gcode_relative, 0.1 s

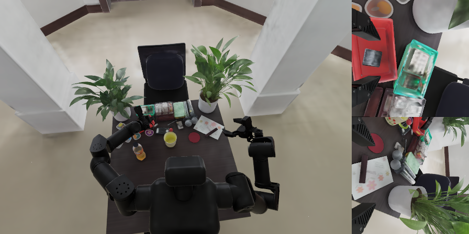R 478 -332 217, 63 52 -58, 63 -77 0, 108. L 613 242 63, 45 11 -88, 37 -93 7, 76. Camera -106 32 1323, 51 -2 -86, -4 -100 0

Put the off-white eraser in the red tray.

T2 G91 G1 X0.0 Y-0.1 Z-0.6 A0.0 B0.0 C0.0 S89.0
